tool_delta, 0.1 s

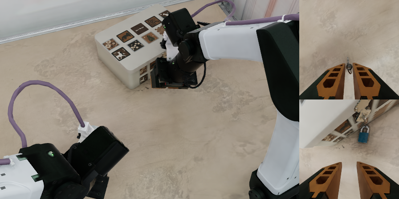R 28 646 537, -35 89 28, 93 31 18, 30. L -141 629 283, -8 86 50, 97 19 -18, 13. Camera 697, -1 80 60, 100 1 0

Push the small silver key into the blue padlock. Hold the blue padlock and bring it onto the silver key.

R520515506473532501513 L505501498500502500493
